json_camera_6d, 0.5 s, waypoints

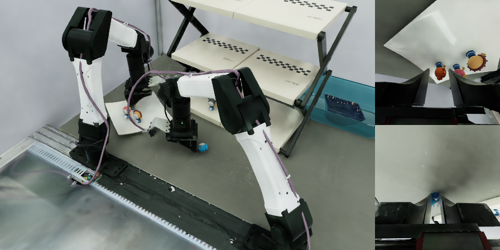R 18 75 963, 1 77 63, 2 -63 77, 21. L -211 -92 1115, 5 78 62, 0 62 -78, 52. Camera 700, 0 -76 -65
{"right": {"position": [0.018, 0.075, 0.963], "rotation": [-1.000, -0.010, 0.023, 0.024, -0.633, 0.774], "gripper": 0.021}, "left": {"position": [-0.211, -0.092, 1.115], "rotation": [0.999, -0.041, -0.034, -0.002, 0.620, -0.784], "gripper": 0.052}}

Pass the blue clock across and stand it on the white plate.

{"right": {"position": [0.019, 0.046, 0.924], "rotation": [-0.977, 0.210, -0.043, -0.175, -0.667, 0.724], "gripper": 0.005}, "left": {"position": [-0.199, -0.108, 1.053], "rotation": [0.998, -0.048, -0.050, -0.011, 0.607, -0.795], "gripper": 0.056}}
